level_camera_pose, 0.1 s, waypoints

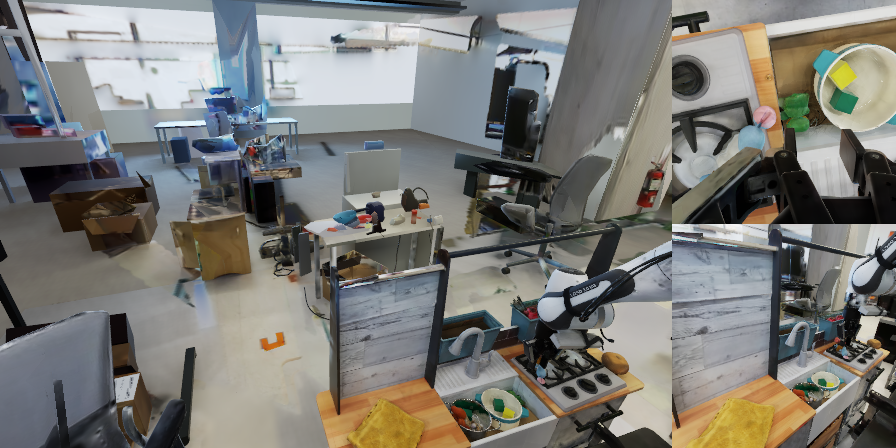R 658 848 769, -7 99 -8, -99 -8 -12, 37. Camera 972, 0 41 91, 100 0 0
R665712442493599492401492488037

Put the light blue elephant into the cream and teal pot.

R673715451488598486403491522037
